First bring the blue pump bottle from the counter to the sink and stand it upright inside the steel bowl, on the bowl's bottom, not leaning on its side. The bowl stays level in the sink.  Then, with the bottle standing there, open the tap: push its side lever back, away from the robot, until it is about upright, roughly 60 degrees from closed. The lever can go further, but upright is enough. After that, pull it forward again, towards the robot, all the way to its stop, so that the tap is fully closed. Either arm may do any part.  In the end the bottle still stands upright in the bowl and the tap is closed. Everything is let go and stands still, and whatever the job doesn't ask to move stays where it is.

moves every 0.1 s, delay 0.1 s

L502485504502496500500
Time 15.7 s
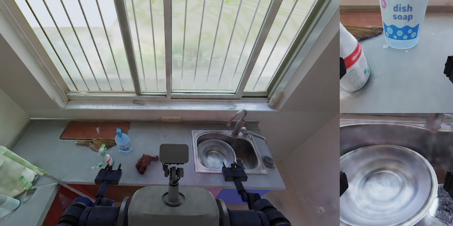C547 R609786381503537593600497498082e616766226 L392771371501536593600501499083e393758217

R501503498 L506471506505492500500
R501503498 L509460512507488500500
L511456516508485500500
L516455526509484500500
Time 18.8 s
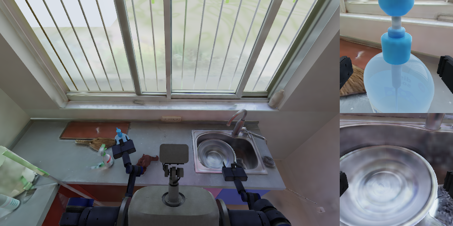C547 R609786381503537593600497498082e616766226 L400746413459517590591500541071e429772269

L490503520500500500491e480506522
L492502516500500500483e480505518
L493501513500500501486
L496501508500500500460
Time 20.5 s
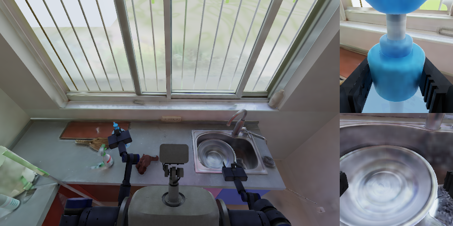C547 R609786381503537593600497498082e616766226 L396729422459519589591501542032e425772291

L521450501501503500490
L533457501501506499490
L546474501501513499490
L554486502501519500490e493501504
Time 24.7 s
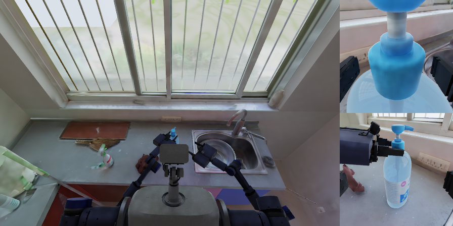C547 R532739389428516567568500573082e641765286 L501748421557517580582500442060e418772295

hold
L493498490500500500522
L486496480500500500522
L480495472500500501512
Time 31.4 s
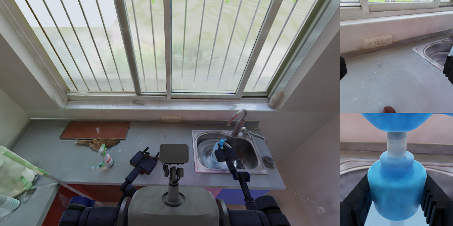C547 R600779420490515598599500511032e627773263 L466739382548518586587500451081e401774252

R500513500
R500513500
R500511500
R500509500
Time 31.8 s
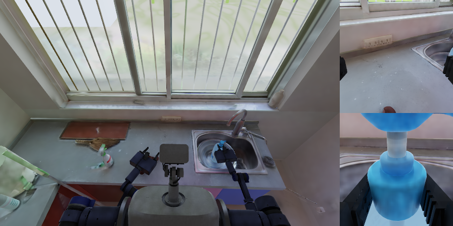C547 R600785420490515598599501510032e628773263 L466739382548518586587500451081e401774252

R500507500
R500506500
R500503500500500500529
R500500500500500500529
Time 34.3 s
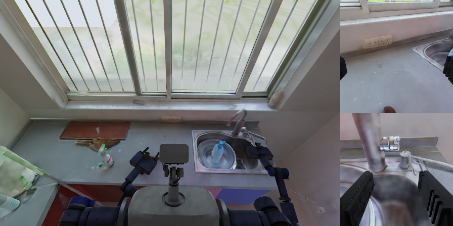C547 R659765415506536593600500494037e662753260 L466739382548518586587500451081e401774252

R505506543499497500500
R500509535
R500508529
R500504516
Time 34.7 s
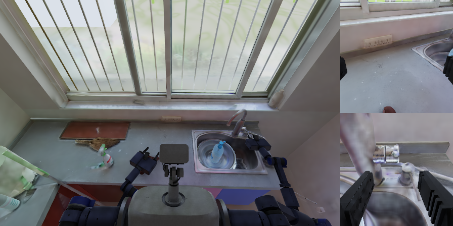C547 R662768431502537593600500498037e669746276 L466739382548518586587500451081e401774252

R500501504
hold
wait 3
R499504511500500500495
R498507522500500500495
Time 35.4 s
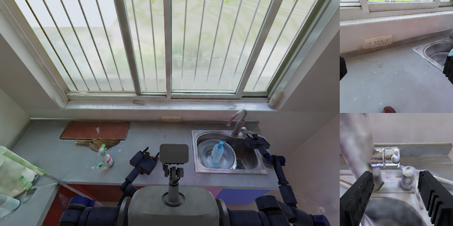C547 R662769435502537593600500498036e668747280 L466739382548518586587500451081e401774252

R498507525500500500492
R498507523500500500493
R499506517500500500490
R499504514501500501492
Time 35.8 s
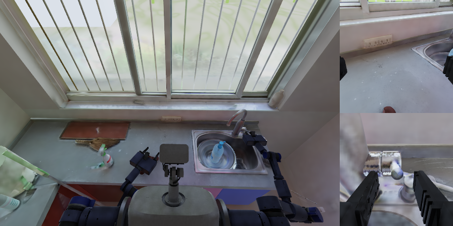C547 R662773443502537593600499498027e665748288 L466739382548518586587500451081e401774252

R500502507
R500500502
hold
hold
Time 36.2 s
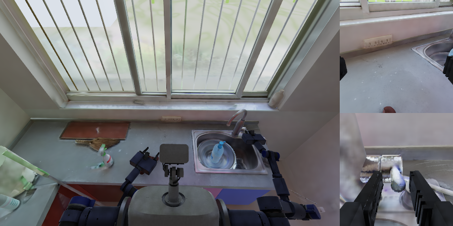C547 R662773446502536593600500498022e664748291 L466739382548518586587500451081e401774252

R500501500500500499487
R500501500500500499487
R500500500499500500493
hold
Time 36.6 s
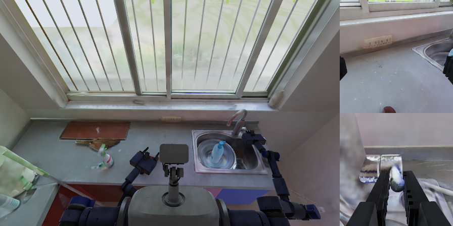C547 R662773446502537593600500498011e664748291 L466739382548518586587500451081e401774252

hold
hold
R500498501
R500497502
R500495504500499500500
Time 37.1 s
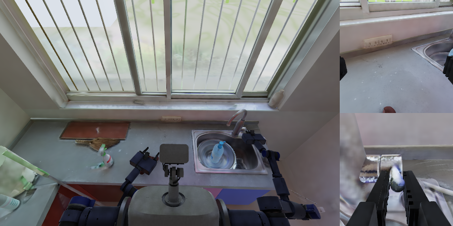C547 R662773446502537593600500498011e664747291 L466739382548518586587500451081e401774252

R500493506
R500492509500498500500
R499490511
R499490514500498501500
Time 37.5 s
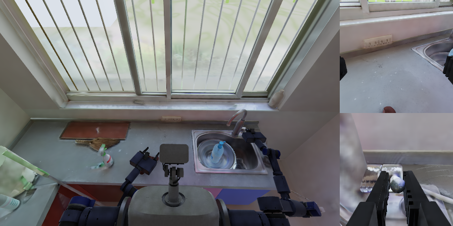C547 R662770449500537593600500500011e665745294 L466739382548518586587500451081e401774252

R499491517500497500500
R500492519500497500500
R500495519
R499497517501498501500
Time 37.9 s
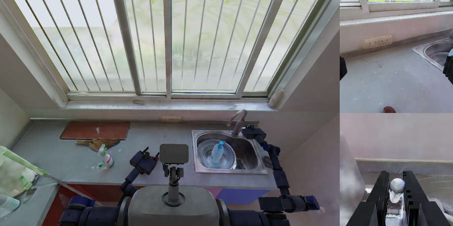C547 R662767456497537593600500504011e665742301 L466739382548518586587500451081e401774252

R499499516
R500501512500498500500
R500501509
R500500505
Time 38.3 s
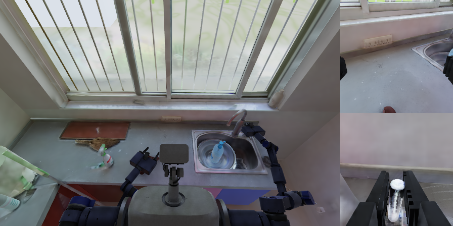C547 R662767462494537593600500506011e662742307 L466739382548518586587500451081e401774252

hold
hold
hold
R500499497
R500499495
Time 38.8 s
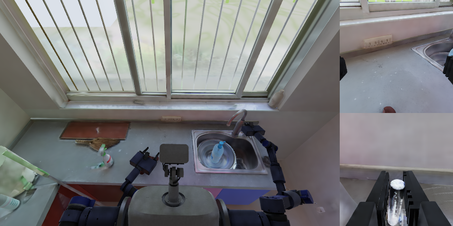C547 R662767463494537593600500506011e662742307 L466739382548518586587500451081e401774252

R500499491500501500500
R500499487500502500500
R500500484500502500500
R500502483500502500500
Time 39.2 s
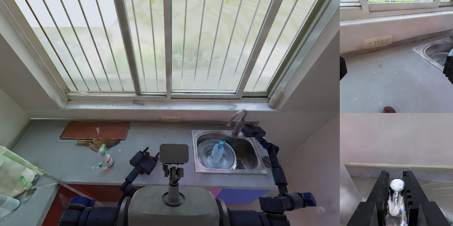C547 R662767458496536593600501504011e664742303 L466739382548518586587500451081e401774252

R499505482499502499500
R499507482499502499500
R500509484500502499500
R500511485
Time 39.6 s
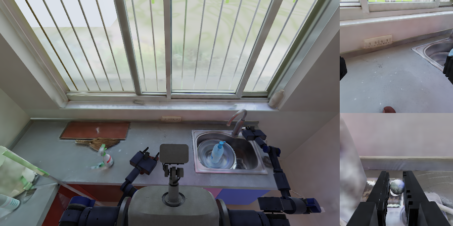C547 R662768451499537593600501501011e666744296 L466739382548518586587500451081e401774252

R499512487500502500500
R500512489
R500510492
R500509494
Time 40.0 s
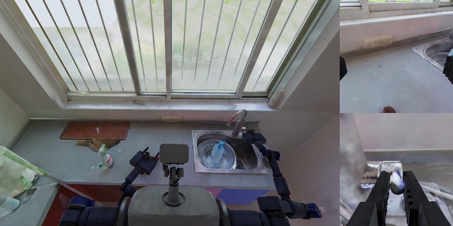C547 R662772447501536593600501498011e665746292 L466739382548518586587500451081e401774252

R499508496
R499507497
R499507497
R500507497
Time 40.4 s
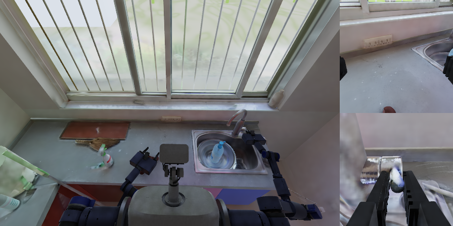C547 R662773446501534594600500498011e665747290 L466739382548518586587500451081e401774252

R500507497
R499506497
R499505498499501500518
R500500500500500500518
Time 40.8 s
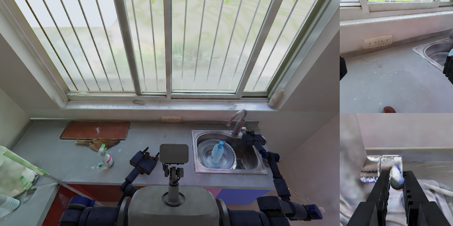C547 R662774446502534594600500498015e665747290 L466739382548518586587500451081e401774252

R500500500500500500509
R499498502
hold
hold
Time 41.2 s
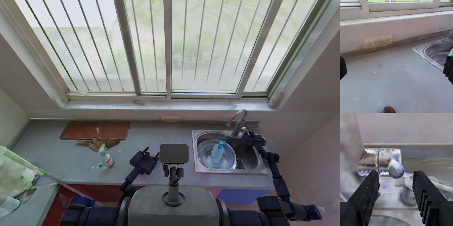C547 R662775445502535594600499498028e665747289 L466739382548518586587500451081e401774252

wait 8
R500494486500500500506
R500489473500500500506
R501486464500500499540
R501482460500500499540
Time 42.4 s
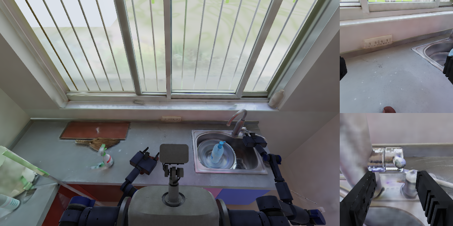C547 R661772438502535594600501498040e666747283 L466739382548518586587500451081e401774252

R500483464499500499536
R500485469499500500519
R501492483
R500499495
